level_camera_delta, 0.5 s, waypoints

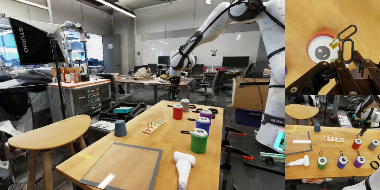R 238 275 1068, -1 100 3, -32 -3 95, 19. Camera 426, 0 23 97, 100 1 0

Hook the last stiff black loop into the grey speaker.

R545493538497577501481
